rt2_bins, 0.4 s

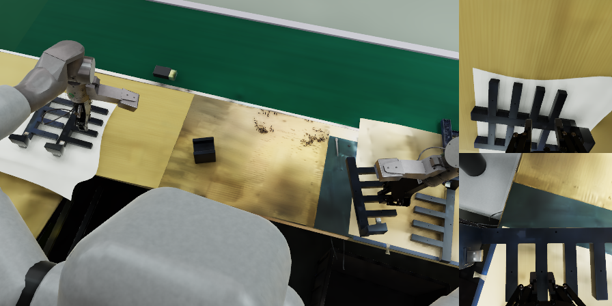R 445 -342 74, -13 37 -92, 96 29 -2, 14. L 456 492 82, -4 22 -98, -97 -24 -1, 32. Camera -1 -49 1025, 44 12 -89, 25 -97 0

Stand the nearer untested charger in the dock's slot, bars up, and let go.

0 130 164 139 100 120 159 255 127 117 136 100 121 159 137
